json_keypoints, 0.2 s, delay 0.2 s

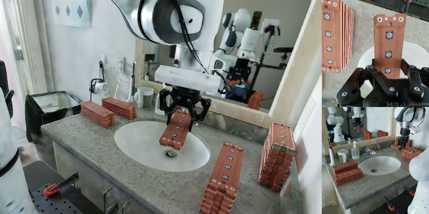R 371 -212 169, 3 3 -100, -21 98 2, 61. Camera -44 -374 401, 81 45 -38, 52 -85 11
{"arm": {"points": [367.0, -215.8, 289.2, 379.1, -251.7, 168.4, 362.1, -172.5, 170.3]}}

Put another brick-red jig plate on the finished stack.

{"arm": {"points": [364.5, -346.8, 274.9, 364.6, -367.5, 155.0, 364.1, -326.8, 154.8]}}
